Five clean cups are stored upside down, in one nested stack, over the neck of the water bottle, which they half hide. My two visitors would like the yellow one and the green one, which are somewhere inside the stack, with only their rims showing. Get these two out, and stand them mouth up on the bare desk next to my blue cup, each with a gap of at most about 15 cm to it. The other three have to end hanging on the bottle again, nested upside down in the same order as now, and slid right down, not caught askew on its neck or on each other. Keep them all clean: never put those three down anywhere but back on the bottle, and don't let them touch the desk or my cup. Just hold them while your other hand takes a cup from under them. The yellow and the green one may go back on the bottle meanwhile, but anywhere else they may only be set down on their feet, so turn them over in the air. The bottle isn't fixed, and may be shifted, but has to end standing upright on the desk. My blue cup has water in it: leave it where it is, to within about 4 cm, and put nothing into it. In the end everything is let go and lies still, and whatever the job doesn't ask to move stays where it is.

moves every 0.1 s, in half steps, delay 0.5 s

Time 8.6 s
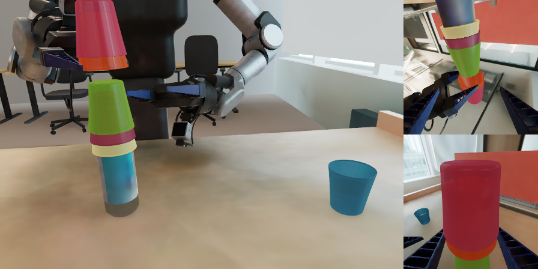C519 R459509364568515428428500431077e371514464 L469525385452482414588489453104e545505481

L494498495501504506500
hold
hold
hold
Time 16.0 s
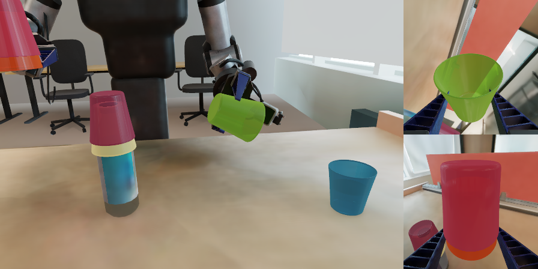C519 R424508359553514416416500446077e356508475 L510535367494511401538408487066e516518503

L516516497505500462490
L514514497505500464490
L508508497502500480490
L508506499502500482490e508500497
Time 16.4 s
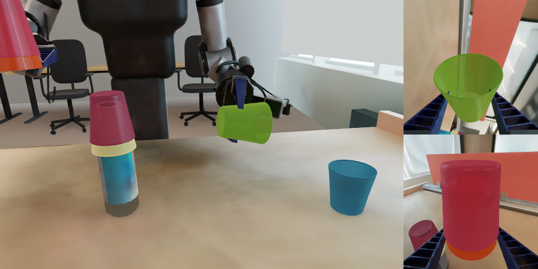C519 R424508359553514416416500446077e356508475 L514539366499515401506401485066e512518502

L508508499502502478490
L506506499504502480490
L504506498503500484490
L506502497501500486490
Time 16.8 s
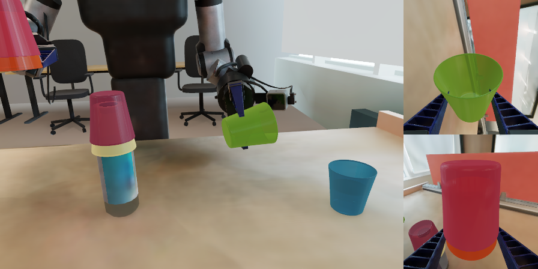C519 R424508359553514416416500446077e356508475 L517542366503518402484403482066e510519501

L508504497501502484490
L508506499504502482490
L506504499501500488490
hold
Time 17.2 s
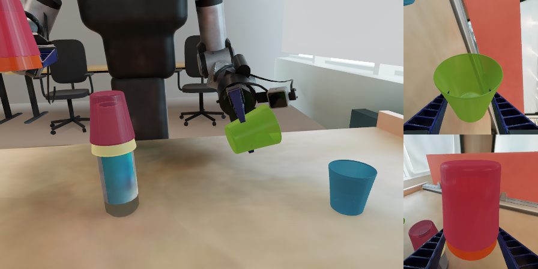C519 R424508359553514416416500446077e356508475 L518544366505520402470407479066e511519501

hold
hold
hold
hold
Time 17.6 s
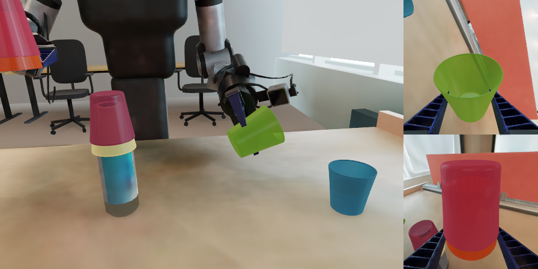C519 R424508359553514416416500446077e356508475 L520545366507521402461411478066e510519500

R538514501502494500490e523512492
R628536511502480498490e567534472
R710540530500466496490e600544455
R692524537498470498490e588532459
R593506520498486500490e542512480
R524500504
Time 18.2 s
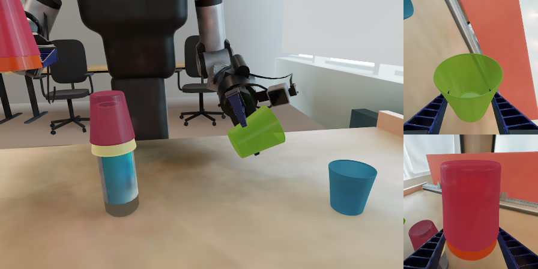C519 R426509359554515417416499445077e360510473 L520545366507520402460411479066e510519500

hold
R502496500
R502496500
R502496500
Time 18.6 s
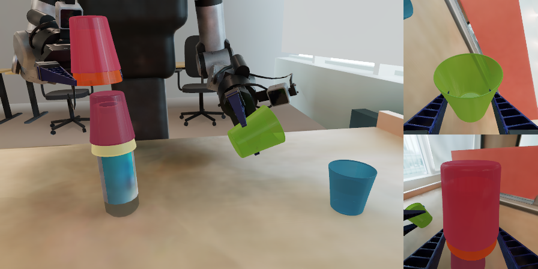C519 R458515364568514428427500432077e372515468 L520545366507520402460411479066e510519500

R502496500
R502496500
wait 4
R500504500 L500504500501502492490
R500510500 L500510500501504484490
R500518500 L498520500502506472490
